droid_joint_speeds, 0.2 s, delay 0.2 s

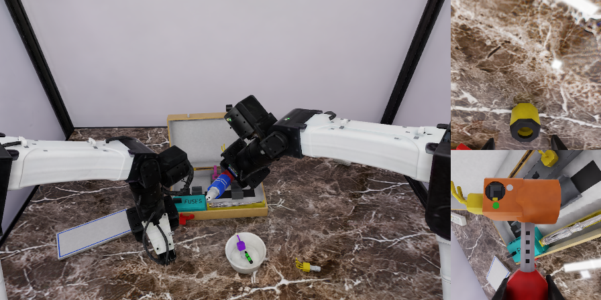R joints 53 115 99 -39 2 86, 346 -7 151, 40 42 -81, -49 -65 -58, 30. L joints -44 108 77 -59 -1 110, 245 163 49, -1 1 -100, -43 90 1, 50. Camera -169 -1 663, 76 0 -65, 0 -100 -1

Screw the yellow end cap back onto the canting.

[0.00, 0.00, 0.00, 0.00, 0.00, 0.00, 0.82, -0.01, 0.05, -0.06, 0.10, 0.00, -0.01, 0.48]
